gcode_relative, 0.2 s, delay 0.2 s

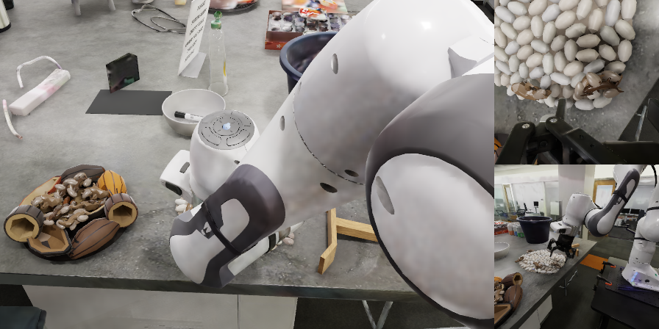R 416 256 78, 30 10 -95, -90 -30 -32, 84. Camera -124 199 717, 76 -1 -65, 0 -100 1

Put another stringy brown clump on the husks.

G91 G1 X0.0 Y0.0 Z0.0 A0.0 B0.0 C0.0 S84.6
